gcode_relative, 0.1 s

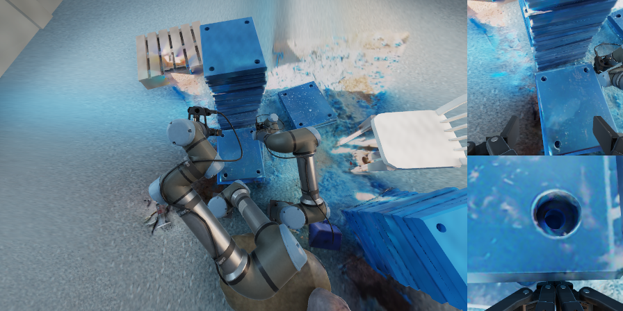R 712 -28 83, 2 30 -95, 97 23 9, 1. L 370 272 727, 49 3 -87, 2 -100 -2, 88. Camera 75 74 1317, 29 9 -95, 12 -99 -6

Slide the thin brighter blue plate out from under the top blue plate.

T1 G91 G1 X0.0 Y1.2 Z-0.2 A0.0 B-0.2 C0.2 S0.0
